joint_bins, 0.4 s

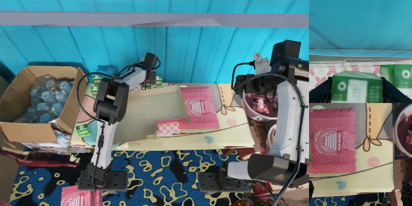R joints -14 77 99 -84 -5 -11, 277 -310 318, 47 -1 -88, -3 -100 0, 94. L joints -22 128 100 -30 -12 -19, 526 88 73, 56 0 -83, 0 -100 -1, 49. Camera -147 49 854, 55 -1 -83, 1 -100 1

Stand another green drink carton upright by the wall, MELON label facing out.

128 128 128 128 128 128 255 128 129 129 127 129 127 114
